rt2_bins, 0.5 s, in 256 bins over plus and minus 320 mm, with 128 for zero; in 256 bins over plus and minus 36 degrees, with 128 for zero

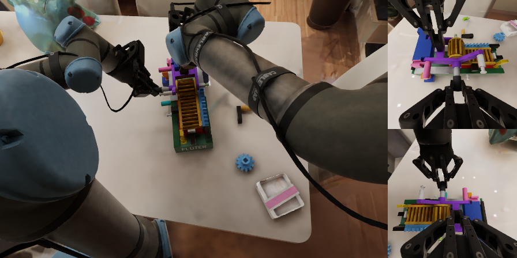R 616 184 154, -12 41 -90, 97 26 -1, 15. L 542 274 114, 12 -49 -87, -97 -26 1, 22. Camera 84 12 758, 45 15 -88, 16 -98 -8

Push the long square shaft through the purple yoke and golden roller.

0 128 128 128 128 128 128 255 129 125 128 128 128 128 254
